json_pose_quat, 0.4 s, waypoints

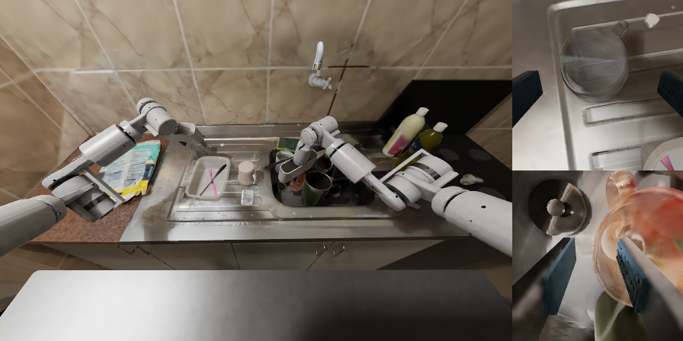R 555 -163 -28, 20 0 -98, 51 -85 11, 33. L 686 292 89, 50 -7 -86, -15 -99 0, 94. Base. Head 0 49. Camera 61 1 614, 66 0 -75, 0 -100 0
{"right": {"position": [0.555, -0.163, -0.028], "rotation": [0.028, 0.957, 0.272, 0.098], "gripper": 0.033}, "left": {"position": [0.686, 0.292, 0.089], "rotation": [0.019, 0.962, -0.073, 0.263], "gripper": 0.094}, "base": [0.000, 0.000, 0.000], "head": [0.000, 0.848]}

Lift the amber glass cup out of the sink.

{"right": {"position": [0.556, -0.162, -0.034], "gripper": 0.003}, "left": {"position": [0.674, 0.301, 0.149], "rotation": [0.017, 0.962, -0.067, 0.264]}}
